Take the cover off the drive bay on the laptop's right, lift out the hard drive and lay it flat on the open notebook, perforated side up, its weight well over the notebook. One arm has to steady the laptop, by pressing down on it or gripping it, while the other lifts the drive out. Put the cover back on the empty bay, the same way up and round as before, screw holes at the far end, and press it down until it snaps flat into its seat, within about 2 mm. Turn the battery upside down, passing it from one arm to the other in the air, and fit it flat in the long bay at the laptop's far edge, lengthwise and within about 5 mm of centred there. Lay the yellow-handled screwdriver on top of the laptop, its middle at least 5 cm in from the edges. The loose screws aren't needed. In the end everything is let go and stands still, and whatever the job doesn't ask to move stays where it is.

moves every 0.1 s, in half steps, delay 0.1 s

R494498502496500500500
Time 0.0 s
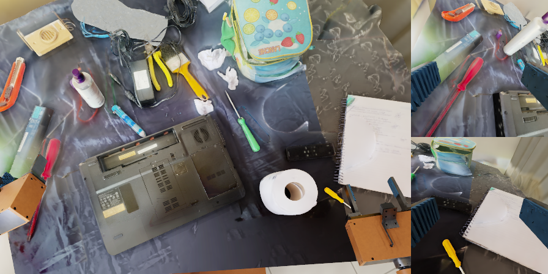C573 R610665274495533594595473514088e636649131 L413667282495562578586463534088e429664160

R482490505494498500500 L496504496
R467482510484498497500 L496504496
R457480514474498497500 L496504498
R437468523468498498500 L496504498
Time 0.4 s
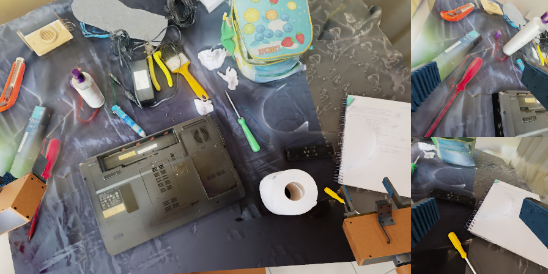C573 R605665274495548588595475519088e631654143 L413667282495562578586463534088e429664160

R425468526460496496500 L498502498
R406464531450496495500
R394462535442496495500
R380462534440494497500e359456765
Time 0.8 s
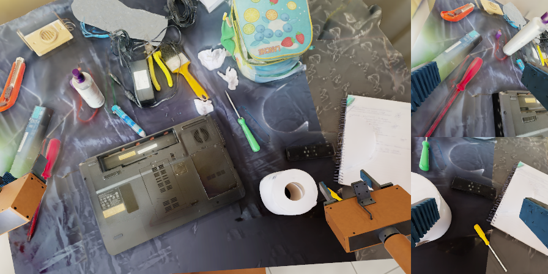C573 R588664277498582557594482530088e611661183 L413667282495562578586463535088e429664160

R380470532440496497500
R372482530458496498500
R363492525474496499500
R363508513476496499500
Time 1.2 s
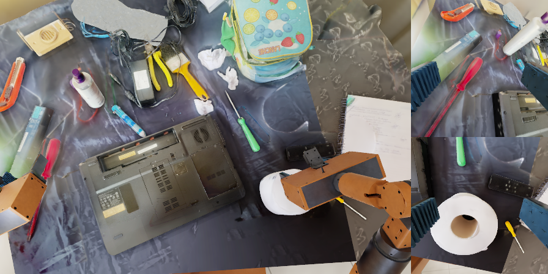C573 R562662281498597524593492537088e585650218 L413667282495562578586463535088e429664160

R363514511476496499500
R374518506478498499500
R384518504482498499500
R408516503484496499500
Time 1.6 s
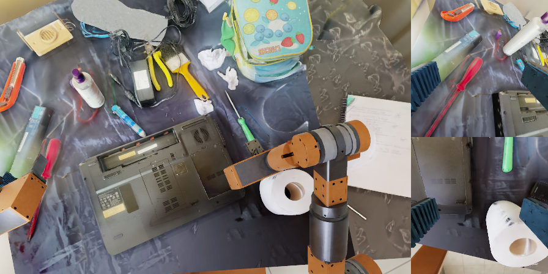C573 R535668282500600506592498539088e568640223 L413667282495562578586463535088e429664160

R428510502488498499500
R450506501494500498500
R468500502498498500500
R484496505
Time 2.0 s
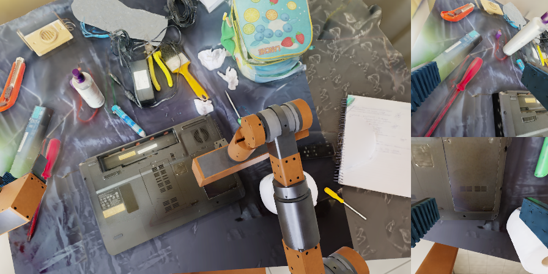C573 R524671282500600498592501540088e561634225 L413667282495562578586463535088e429664160

R494494504e504496508
R498494504
R500494506
R498494506
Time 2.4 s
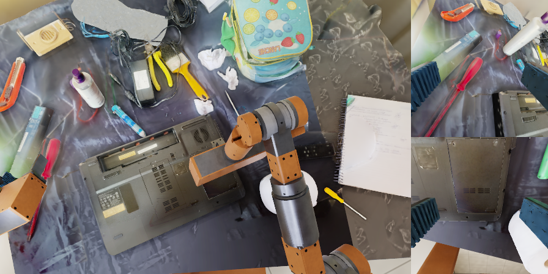C573 R524670282500600498592501540088e561634226 L413667282495562578586463535088e429664160

R498494504
R498496502
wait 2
R496508504
R494518506
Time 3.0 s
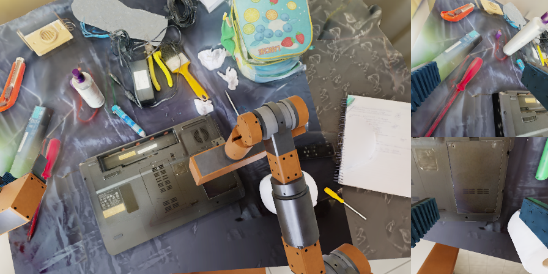C573 R523670283500600499592501540088e561634226 L413667282495562578586463535088e429664160

R490534509
R485550513500502498500
R490554507
R494550502
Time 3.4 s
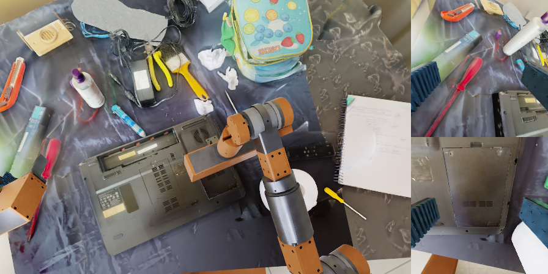C573 R521678285500600500592500539088e561634226 L413667282495562578586463535088e429664160

R498536500e514508501
R500524498e514508505
R504512502
hold
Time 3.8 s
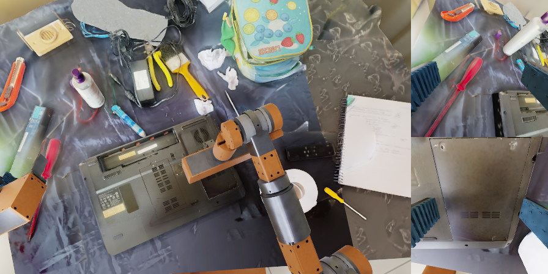C573 R520685285501600499592500539088e562635225 L413667282495562578586463535088e429664160

hold
hold
R502504498
R502506498498502502500
R502504498
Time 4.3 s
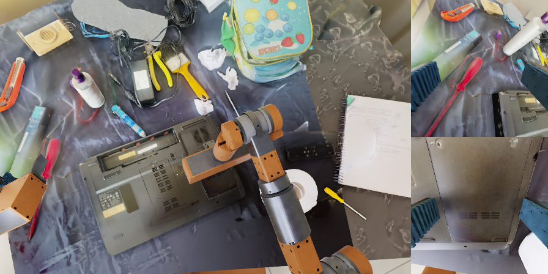C573 R521686285500600499592500539088e563636225 L413667282495562578586463535088e429664160

R502504500
R502506500
R502506500
R500506500
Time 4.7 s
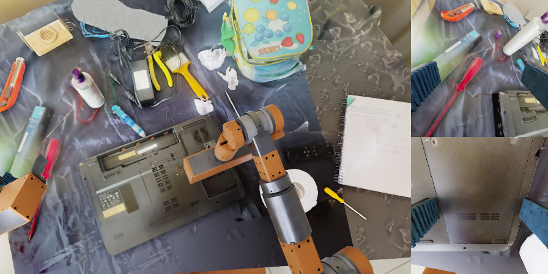C573 R521687285500600499592501538088e563636225 L413667282495562578586463535088e429664160

R500506500
R500506500
R500506500
R500506500
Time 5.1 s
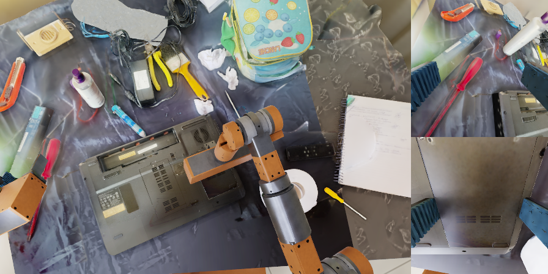C573 R521688285500600499592501539088e563636225 L413667282495562578586463535088e429664160

R500500500
R500500500
R500500500
R502498498
R502498498
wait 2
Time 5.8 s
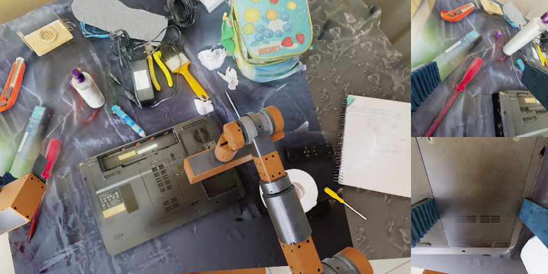C573 R521688285500600499592501538088e563637225 L413667282495562578586463535088e429664160

hold
R500496500
R500492500
R500494500
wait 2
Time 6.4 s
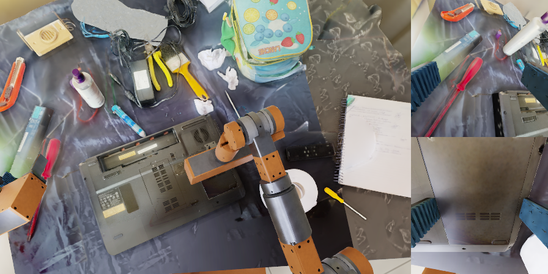C573 R521687285500600498592501538088e563637225 L413667282495562578586463535088e429664160

hold
R498502500
R496504500502498500500
R498504500
R500506500
R500506500
R498506500
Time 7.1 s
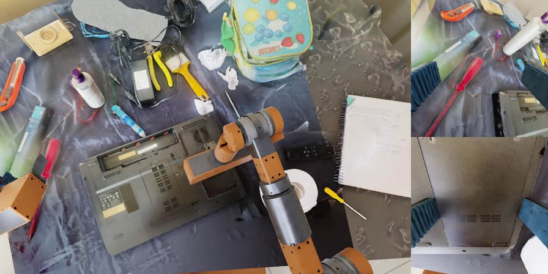C573 R521688285500600499592501539088e563637224 L413667282495562578586463535088e429664160

R498508500
R500500500
R500500500
R500502500
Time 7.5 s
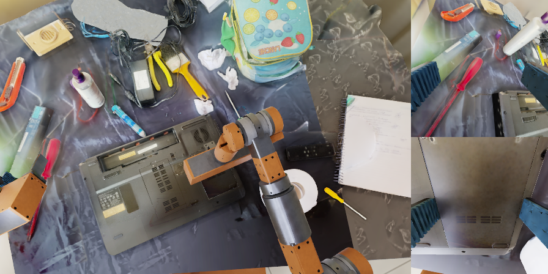C573 R521688285500600499592501540088e563637224 L413667282495562578586463535088e429664160

R502498498
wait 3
R500502500
R500506500
R500504500
hold
R500502500500500500494
R500502500500500500494
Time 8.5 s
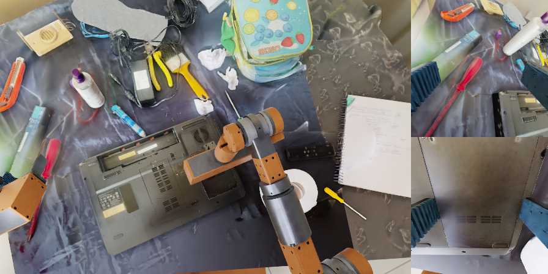C573 R521688285499600500592501539086e563637224 L413667282495562578586463535088e429664160

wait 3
R500502498500500500507
hold
R500498500
R500494500
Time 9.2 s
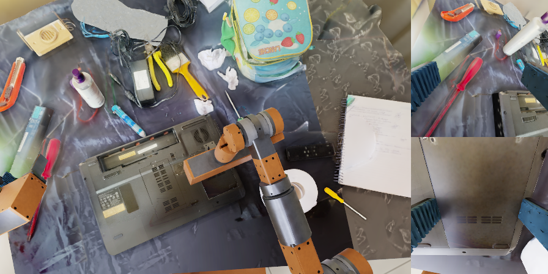C573 R521688285499600500592501539085e563637224 L413667282495562578586463535088e429664160

R500492502
R498490502
R500490500
R500490502
R500496502
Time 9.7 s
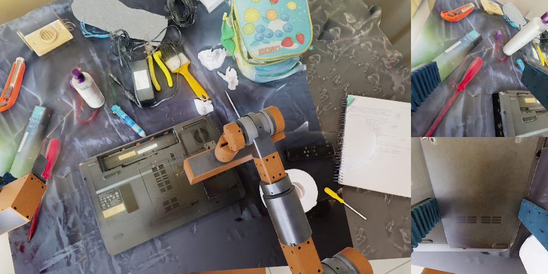C573 R521686285500600499592500539085e563637225 L413667282495562578586463535088e429664160

hold
R500500500500500500514
hold
hold
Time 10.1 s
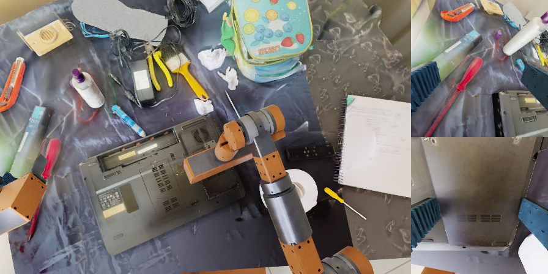C573 R521686285500600499592500539088e563636225 L413667282495562578586463535088e429664160

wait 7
R500502498
R500502496
R498504498
R500506500
R500506498
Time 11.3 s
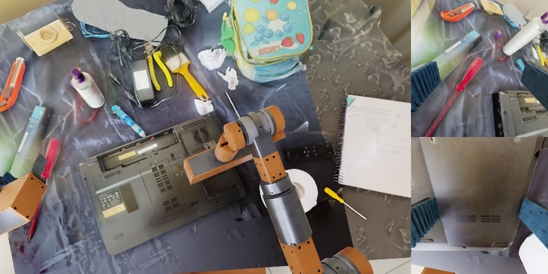C573 R521687285500600499592501539088e563637225 L413667282495562578586463535088e429664160

R500506498
R500506500
R500508500
R500508500
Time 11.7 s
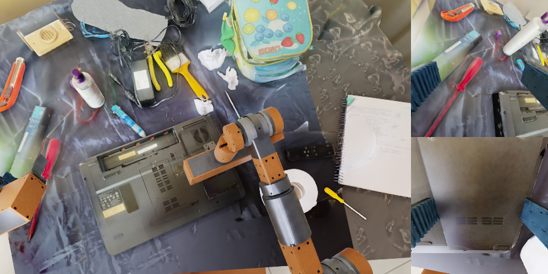C573 R521688285499600499592501539088e564637224 L413667282495562578586463535088e429664160

R500506500e510500508
R500500500
R500500500
R498500498
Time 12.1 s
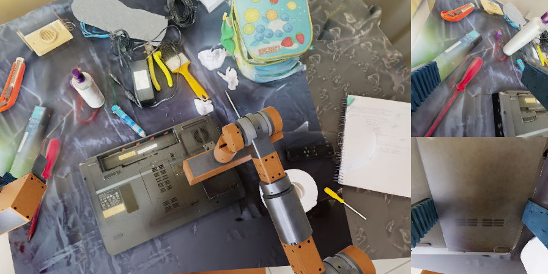C573 R521688285499600499592501540088e564637225 L413667282495562578586463535088e429664160

R500498498
R502498498
hold
hold
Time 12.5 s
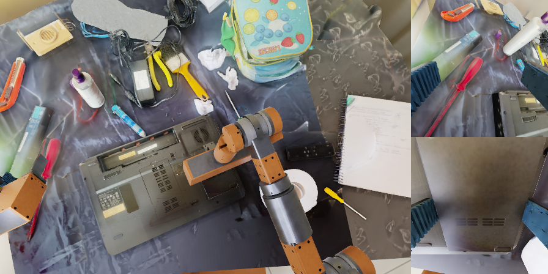C573 R521688285500600499592501539088e564637225 L413667282495562578586463535088e429664160

hold
hold
R500500500500498500494
R500498500500498500494
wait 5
R500494500
R500488500
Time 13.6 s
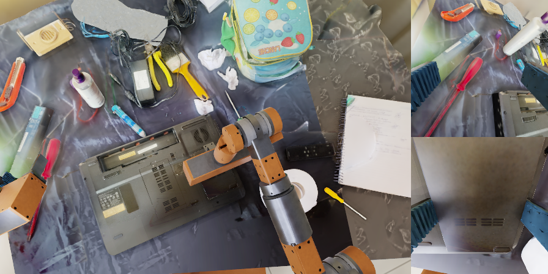C573 R521688284500600499592501540085e564637225 L413667282495562578586463535088e429664160

R500488500
R500486500
R498492500
hold
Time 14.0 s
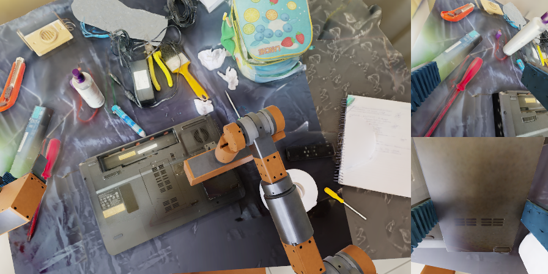C573 R521685284500600499592500540085e564637225 L413667282495562578586463535088e429664160

hold
hold
R492500498
R484500493
R463498484
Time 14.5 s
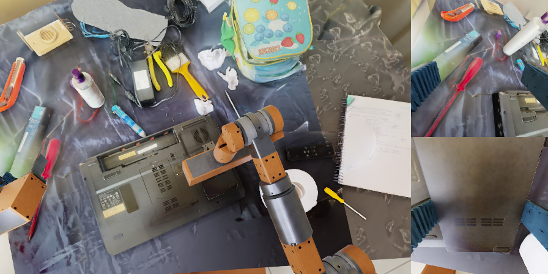C573 R519685284500600499592501540085e562636225 L413667282495562578586463535088e429664160

R445498477
R433498473500502500500
R429498470
R433498473e470476500
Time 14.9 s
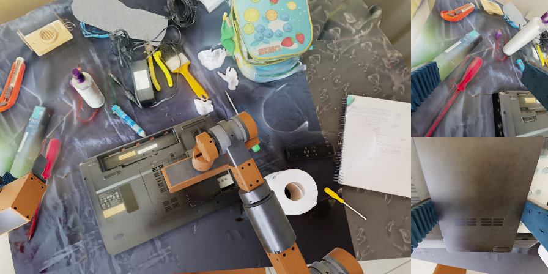C573 R506685278500600499592500539085e556633223 L413667282495562578586463535088e429664160

R441498477e476478505
R465504486
R480510491
R490514496498502500504
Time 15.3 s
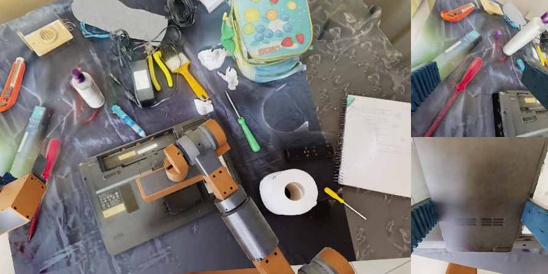C573 R497686275500600499592501539085e552630223 L413667282495562578586463535088e429664160

R498516498
R498506500
Re508502508
Re508502508
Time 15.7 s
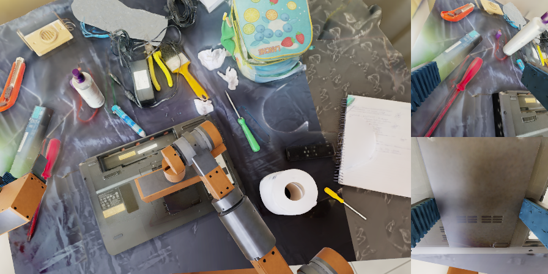C573 R496688274500600498592501539088e551629223 L413667282495562578586463535088e429664160

hold
hold
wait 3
R500494500
R500486500
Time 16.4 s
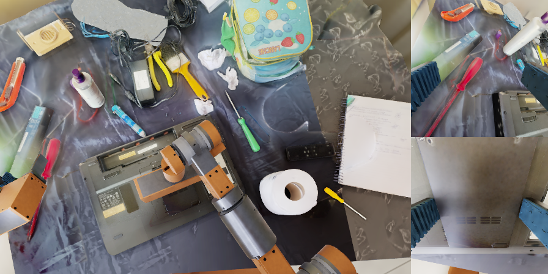C573 R496688275500600499592501538088e552629224 L413667282495562578586463535088e429664160

R504474500
R508466502
R522480501494498498500 L506500496500500502460
R538492498490498496500e525500525 L514500495500502504460
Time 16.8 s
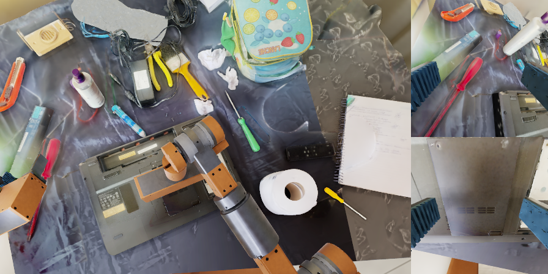C573 R498682274501600497592500538088e553629225 L413667282495562578586463535083e430664160

R552496499488500495460e533506526 L533500490498504508460
R564500501488502493460 L547500486497504512460
R564502497486500493460 L565500483497508514460
R564502497486500493460 L577500478495510516460
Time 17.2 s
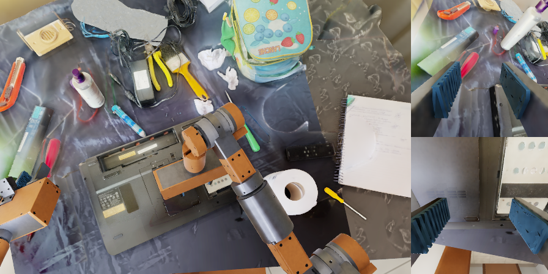C573 R510681273505599488592500539059e559630229 L420667280492563577590471533035e437663158

R564500497486500493460 L579498478495508518471
R564500497486500493460 L579500478497508518484
R560500497486500495472 L581502476495508518500
R558500497488500495485 L581502476495508518500
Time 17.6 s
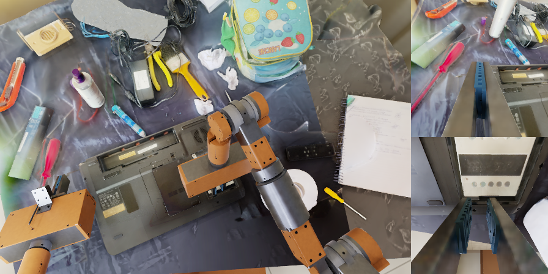C573 R524681272510597477592500539009e565631233 L436666275487563576595486528000e451661152

R546508500492500496500 L577504478495510518500
R530514500492500498500 L573510478495510518500e517490475
R516516499 L569516479498506510500e507494474
R506516500 L565520479
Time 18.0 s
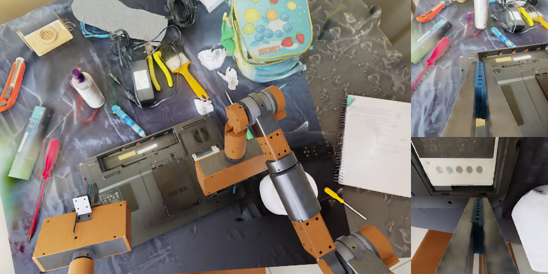C573 R532683272512595471592500538000e569632234 L453667271483564575597499522000e459658146

R502510500 L561524481
L559530483
L551534483e489500485
L547536484e480506491
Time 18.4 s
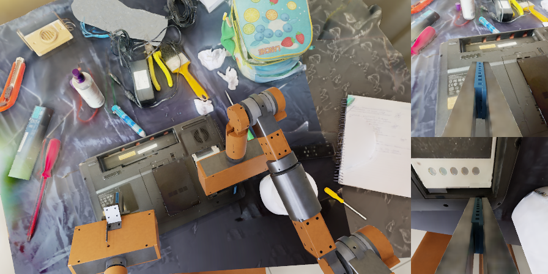C573 R532684272512595470592500538000e570633234 L467674266484564575598499522000e462655140

L530534492
L514534495
L506526496
L502520498
